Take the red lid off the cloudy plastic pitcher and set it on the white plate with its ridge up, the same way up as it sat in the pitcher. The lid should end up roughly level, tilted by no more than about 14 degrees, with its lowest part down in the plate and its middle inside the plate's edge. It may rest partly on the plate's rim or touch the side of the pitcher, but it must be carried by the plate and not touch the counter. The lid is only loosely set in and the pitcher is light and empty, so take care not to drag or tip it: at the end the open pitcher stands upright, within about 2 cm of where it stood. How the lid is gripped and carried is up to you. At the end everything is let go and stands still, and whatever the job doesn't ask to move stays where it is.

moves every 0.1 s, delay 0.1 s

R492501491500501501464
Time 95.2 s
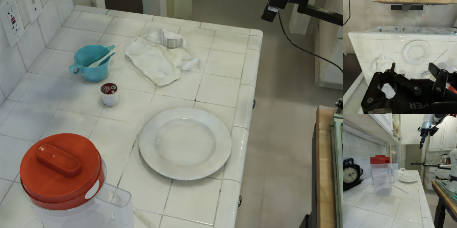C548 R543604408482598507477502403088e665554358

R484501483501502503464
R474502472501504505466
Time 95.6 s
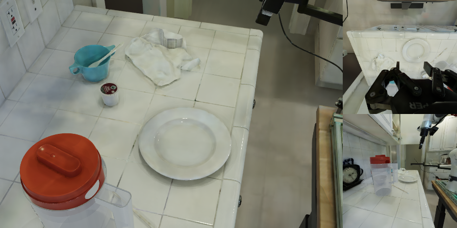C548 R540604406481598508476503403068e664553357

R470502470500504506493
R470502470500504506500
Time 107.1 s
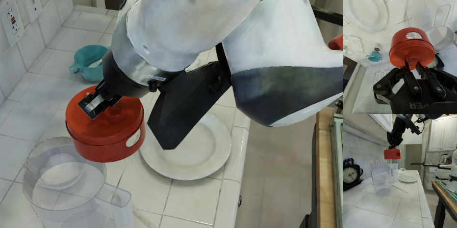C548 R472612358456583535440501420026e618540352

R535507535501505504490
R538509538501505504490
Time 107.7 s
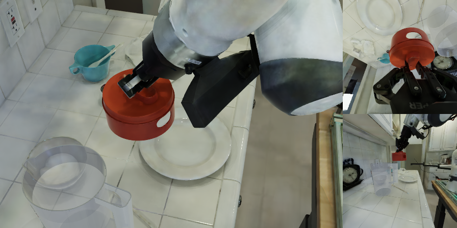C548 R484615371458582539434502425026e629542348

R530516529500504503490
R529519528500504504490
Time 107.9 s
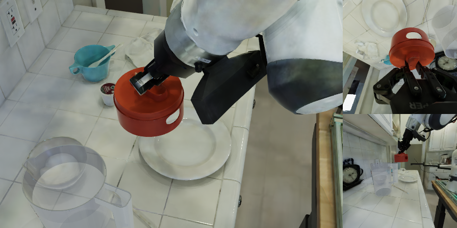C548 R489618375460582540432502427026e632542347

R528524526500504504490
R530529528500505504490
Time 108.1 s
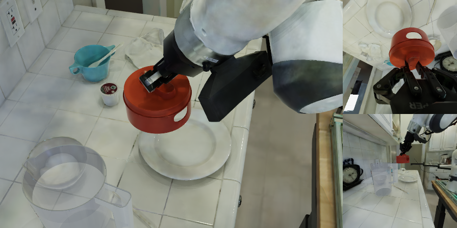C548 R492621379460582541430502428026e634543346

R525524524500504504490
R523527524500505504490
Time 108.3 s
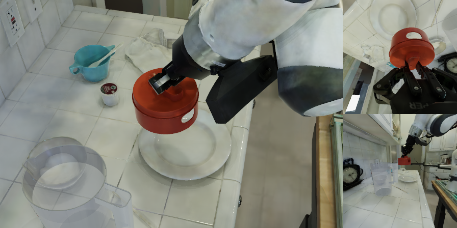C548 R496625382462582541429503429026e636544345

R521530524500507505490
R522536525501508505490
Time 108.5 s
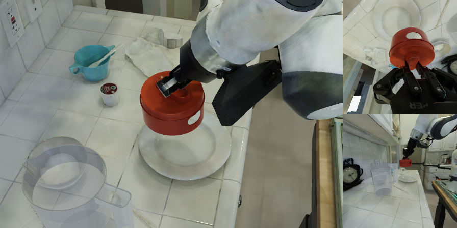C548 R499629385462583542428502430026e636544345

R518531522501507505490
R515534519502505504490
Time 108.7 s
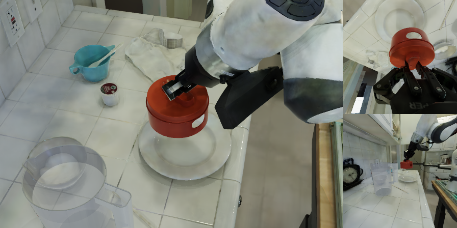C548 R501635387463583542426501433026e636544344

R513536517503504504490
R511541516503503504490
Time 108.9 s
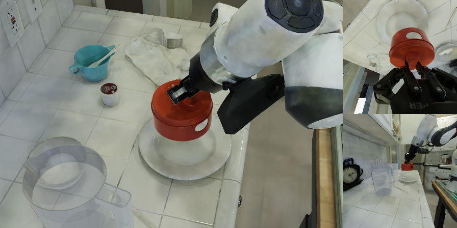C548 R504640389464583543425501434026e635544342

R509537514502502504490
R507535511501502503490
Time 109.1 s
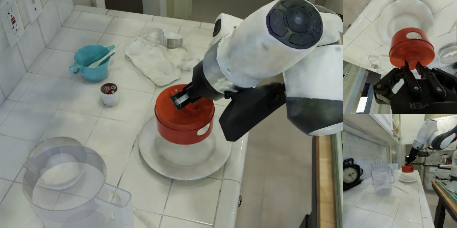C548 R505644390464582544424502435026e633544341

R504531509500501503490
R502528506500501503490
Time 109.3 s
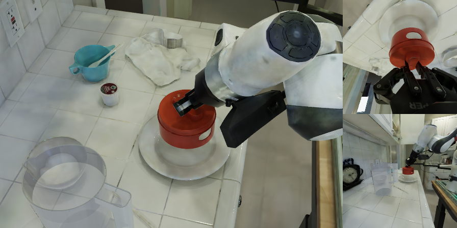C548 R506650392464582545423502436026e629544340

R501525505500501503490
R502521504500501503490
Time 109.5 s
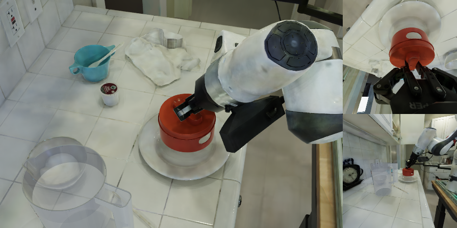C548 R506653393464582545423502436026e627544340

R502517504500500503490
R502515504500500503490
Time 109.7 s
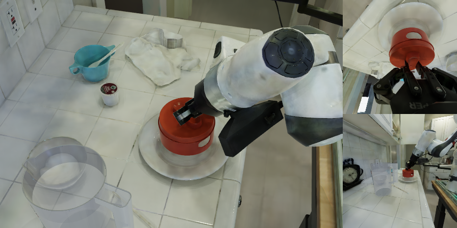C548 R506656393465582545423502436026e624544339

R502514504500500503490
R502514503500501503490
